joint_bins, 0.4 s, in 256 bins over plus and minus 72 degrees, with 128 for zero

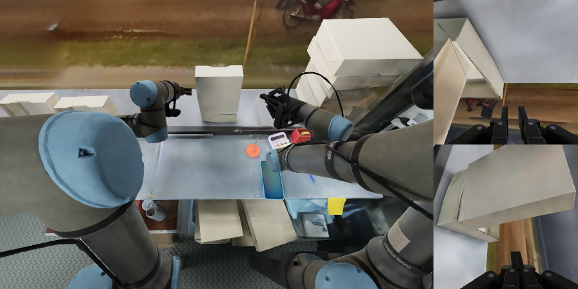R joints -76 -115 -128 43 111 -84, 616 -186 196, 76 58 -30, 37 -1 93, 0. L joints -86 -115 -113 4 73 186, 708 147 140, 71 -22 -67, 20 97 -11, 16. Camera 89 -3 737, 49 1 -87, 0 -100 -1

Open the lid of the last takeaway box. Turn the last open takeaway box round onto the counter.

113 145 129 85 150 124 1 122 113 175 52 144 121 115
